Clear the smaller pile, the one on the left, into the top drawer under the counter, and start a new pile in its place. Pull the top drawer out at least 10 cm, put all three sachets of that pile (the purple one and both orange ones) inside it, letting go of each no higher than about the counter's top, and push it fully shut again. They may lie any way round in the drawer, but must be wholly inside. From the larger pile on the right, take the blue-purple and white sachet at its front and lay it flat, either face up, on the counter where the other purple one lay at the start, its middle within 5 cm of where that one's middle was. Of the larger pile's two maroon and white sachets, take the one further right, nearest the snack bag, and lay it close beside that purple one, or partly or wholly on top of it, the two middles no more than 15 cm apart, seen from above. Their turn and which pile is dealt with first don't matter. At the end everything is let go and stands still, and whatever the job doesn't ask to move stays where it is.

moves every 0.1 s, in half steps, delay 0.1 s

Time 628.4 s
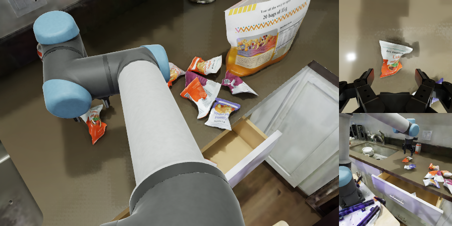C558 R444668353500600500583500556073

hold
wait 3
R498514501
R498524501
R498534501500504500500
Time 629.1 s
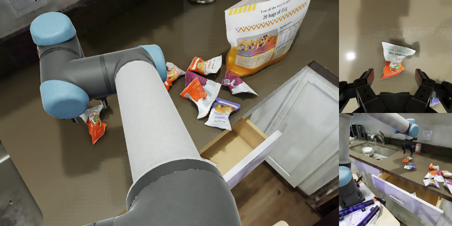C558 R443670354500600500583500556073

R498534499
R498536499
R499534498
R499536498
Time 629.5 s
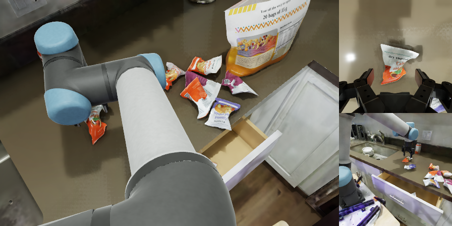C558 R443676354500600500584500554073

R499536498
R499538498
R501536498
R501522498500502500460
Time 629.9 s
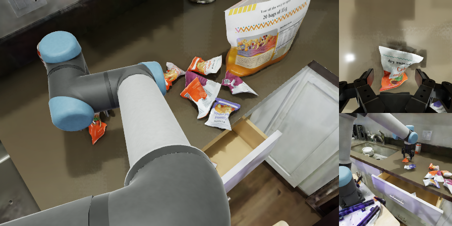C558 R443682354500600500584500554073

R501510498500502500460
R502502499500502500460
R502500499500500500460
R500500500500500500460
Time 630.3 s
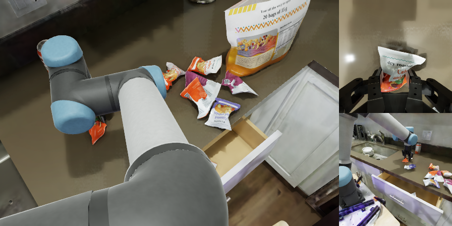C558 R443683353500600500584500554038

R500500500500500500462
R502500499500500500462
R502500499498500501462
R502480499
R502460499
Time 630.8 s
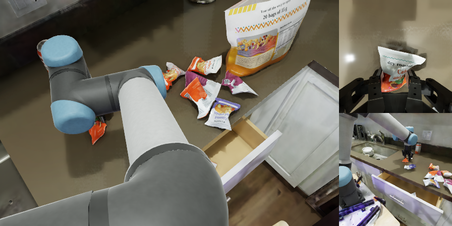C558 R443682353500600499584500554038

R511438487500508500490
R520428474502514499490
R528436465502520499490
R528452465500520500490
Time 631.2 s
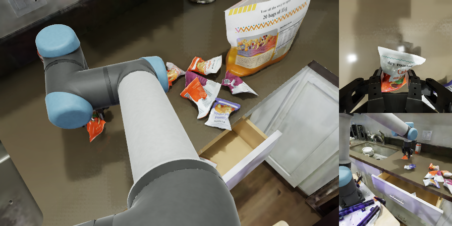C558 R445671350500600500588500548038

R519478478500512500490
R509490489
hold
hold
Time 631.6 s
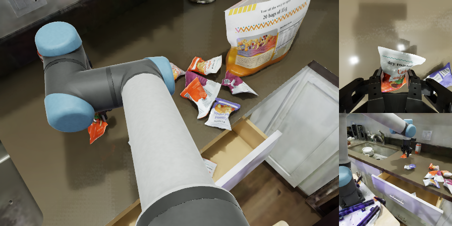C558 R447669347500600500590500544038

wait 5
R509498493500506500490
R531498477500518500490
R561498450500536500490
R589502423500552500490
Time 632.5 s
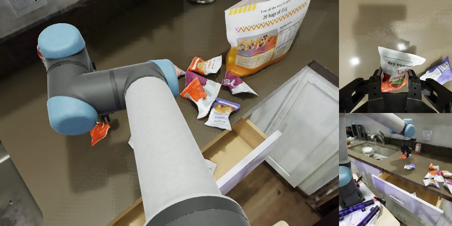C558 R451668344500600500593500537038

R605508398500566500490
R609518378500576500490
R608530364500582500490
R597540357502584499490
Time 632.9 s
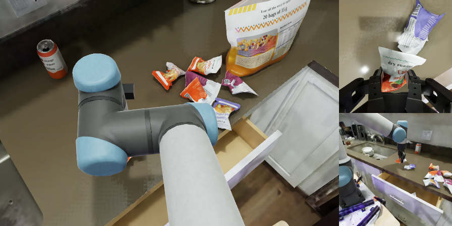C558 R472671321500600499599500489038

R583550359502580499490
R563554368502574499490
R548554389501564502490
R532544414501550502490
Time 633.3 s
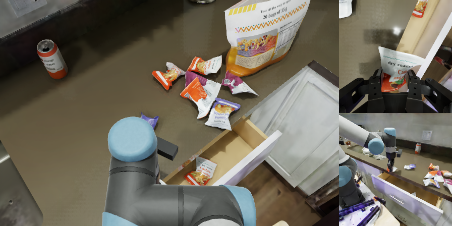C558 R485681297500600500583500445038

R519530447500532500490
R506512478500514500490
R501502498
hold
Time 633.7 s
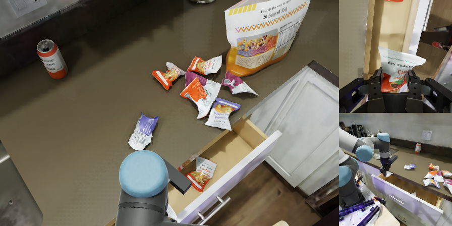C558 R487684290500600499575500434038

hold
hold
R501512502
R501524502
R500528500
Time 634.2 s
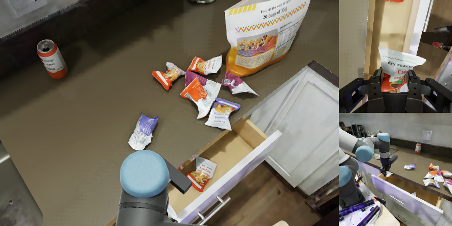C558 R487686290500600500575500434038

R500528500
R499530498
R499528498
R499516498500500500527
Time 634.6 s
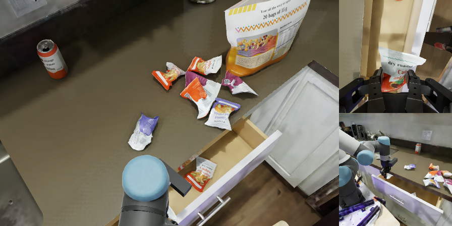C558 R487691290500600500575500434038

R500506500500500500527
R500502500500500500527
R499500498500500500520
R499480498500500500507
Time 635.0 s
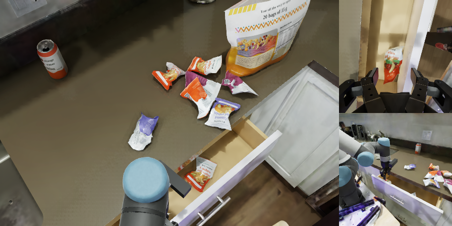C558 R487692290500600500575500434064

R499462498
R497438518500492500505
R495430535500486500505
R494438545500480500510
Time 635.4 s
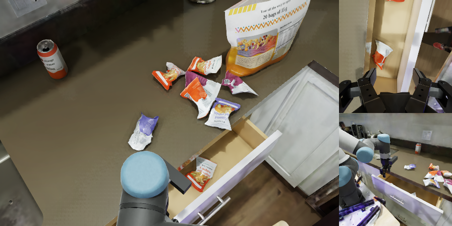C558 R487683293500600500577500437070

R493456543500482500505
R495480526500488500505
R497492511
hold
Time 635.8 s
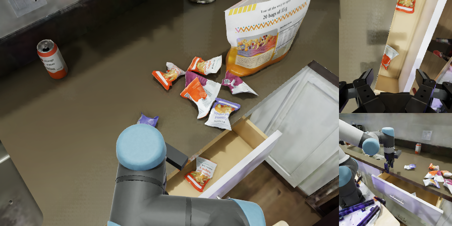C558 R486677298500600500582500443075

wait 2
R497494513500496500500
R495480549500492500500
R491466596500486500500
R487458639500480500500
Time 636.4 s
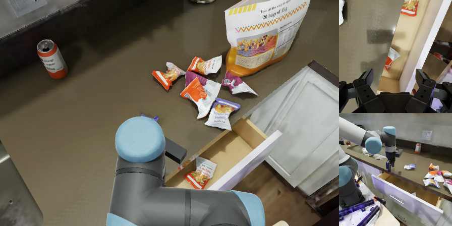C558 R485674306500600500584500446075

R480460666500476500500
R473470673500476500500
R471484664500478500500
R473496634500482500500
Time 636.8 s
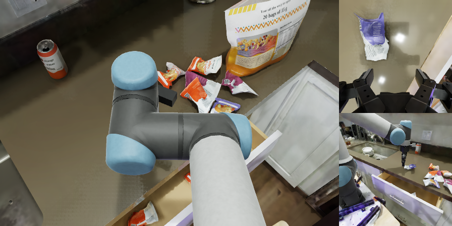C558 R481668336500600500591500459075

R480502586500488500500
R490504538500494500500
R496502509
hold
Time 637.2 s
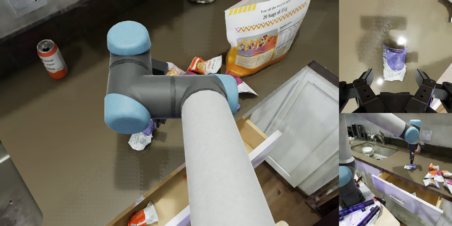C558 R479668347500600500593500464075

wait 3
R499512498
R499524498
R499534498
R498534499
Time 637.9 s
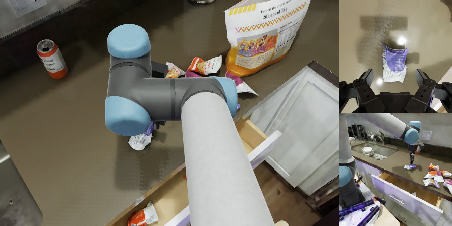C558 R479672347500600500593500464075

R498536499
R499524498
R499524498
R499526498
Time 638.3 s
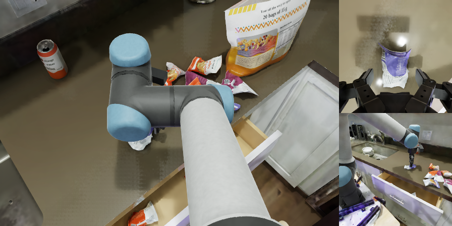C558 R479676347500600500593500464075

R499534498
R501534498
R501534498
R501524498498500501460
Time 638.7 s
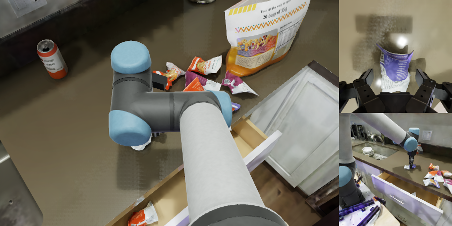C558 R478682347500600500593500464075

R500512500498500501460
R500502500500500500460
R502500499500500500460
R502500499500500500460
